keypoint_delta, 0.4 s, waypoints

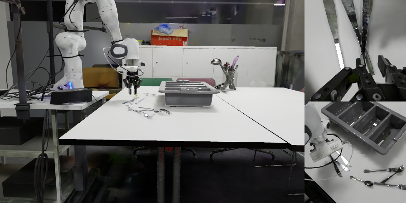R -127 217 1466, 0 100 -1, -93 0 37, 29. Camera 266, 0 18 98, 100 0 0

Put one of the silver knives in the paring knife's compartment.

R511530501496500503505500500
